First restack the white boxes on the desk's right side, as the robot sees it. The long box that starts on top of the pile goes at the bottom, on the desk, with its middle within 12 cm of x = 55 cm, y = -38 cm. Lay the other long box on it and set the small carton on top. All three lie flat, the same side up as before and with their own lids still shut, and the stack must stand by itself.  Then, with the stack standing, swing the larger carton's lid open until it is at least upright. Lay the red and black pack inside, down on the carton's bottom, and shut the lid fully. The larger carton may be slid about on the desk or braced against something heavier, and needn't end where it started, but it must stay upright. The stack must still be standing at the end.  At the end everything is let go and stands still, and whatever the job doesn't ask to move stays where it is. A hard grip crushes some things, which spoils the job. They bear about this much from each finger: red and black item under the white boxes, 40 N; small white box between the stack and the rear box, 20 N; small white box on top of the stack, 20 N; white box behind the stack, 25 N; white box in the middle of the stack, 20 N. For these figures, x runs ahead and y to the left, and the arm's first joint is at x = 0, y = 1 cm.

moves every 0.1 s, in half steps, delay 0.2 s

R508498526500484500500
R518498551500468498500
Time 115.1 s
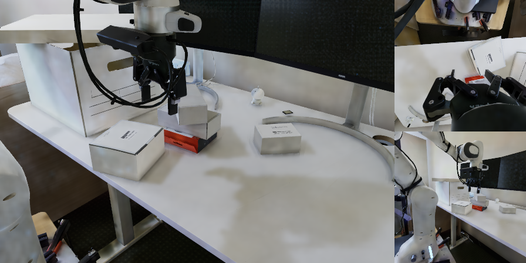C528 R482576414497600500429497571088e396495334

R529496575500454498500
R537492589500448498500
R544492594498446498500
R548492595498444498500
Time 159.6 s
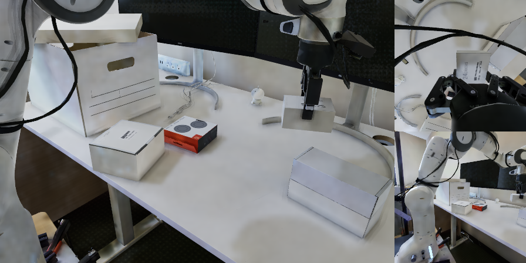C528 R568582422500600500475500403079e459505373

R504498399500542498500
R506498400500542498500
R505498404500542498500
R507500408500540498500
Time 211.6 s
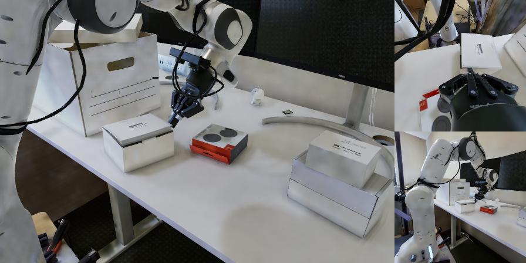C528 R484599443444572459442501581000e457508383

R499510494505500497500
R499510494505500497500
R499508494
R499504496
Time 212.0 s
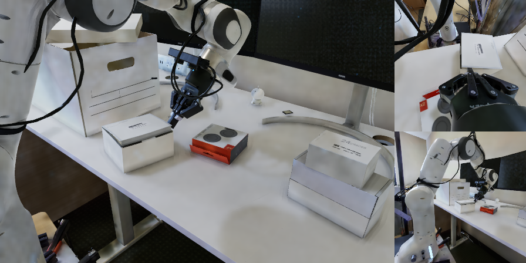C528 R484600443445573460442501581000e456507383

hold
hold
hold
hold
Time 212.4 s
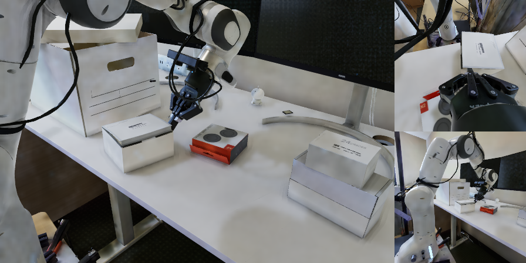C528 R484600442446574461443501582000e455506382

hold
hold
hold
hold
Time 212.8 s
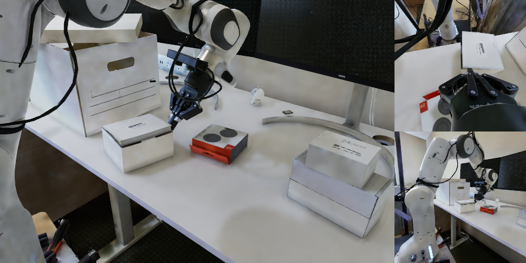C528 R484600442446574461442500581000e455506382

hold
R500496500
R498492498
R494484499
R492476499
R488466498
R486456498
R486462496
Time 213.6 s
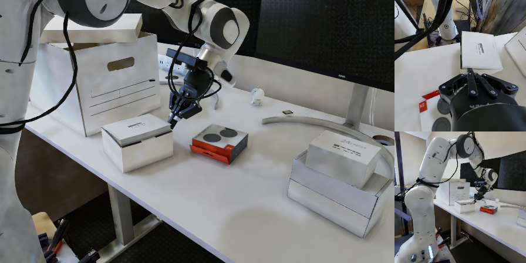C528 R483599443446575461442500581000e455505382

R491470494
R493480495
R495486493
R495488493
